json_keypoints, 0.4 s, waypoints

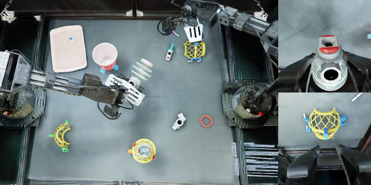R 258 -250 125, 2 -26 -97, 100 5 1, 28. L 70 0 72, 41 -28 -87, 55 84 -1, 46. Camera -207 -15 934, 27 -1 -96, 0 -100 1
{"right": {"points": [255.8, -219.0, 240.7, 234.0, -251.2, 124.7, 281.9, -248.9, 125.0]}, "left": {"points": [20.0, 34.3, 175.8, 87.8, 27.9, 71.7, 51.6, -27.2, 72.3]}}

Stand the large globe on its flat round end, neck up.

{"right": {"points": [255.9, -218.9, 240.8, 234.4, -251.1, 124.7, 281.6, -248.9, 125.0]}, "left": {"points": [11.0, 35.6, 179.9, 55.0, 3.0, 72.7, 45.1, -14.4, 75.8]}}
